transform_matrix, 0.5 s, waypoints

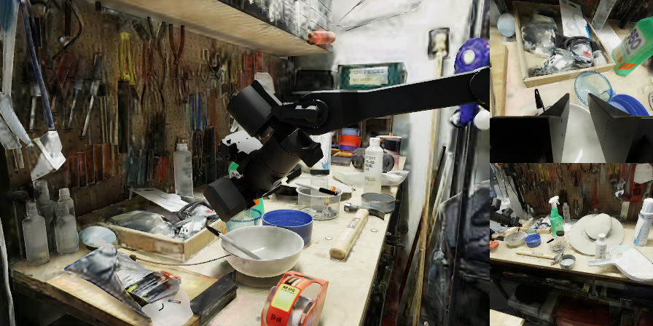R 602 -40 109, 65 -37 -66, -30 -93 21, 23. Camera 323 474 290, 45 -87 -19, -89 -46 -1
matrix: 0.692 -0.303 0.655 0.602 -0.061 -0.929 -0.366 -0.040 0.719 0.214 -0.661 0.109; gripper: 0.023

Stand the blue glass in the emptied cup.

matrix: 0.696 -0.280 0.661 0.611 -0.020 -0.928 -0.372 -0.043 0.717 0.245 -0.652 0.103; gripper: 0.025
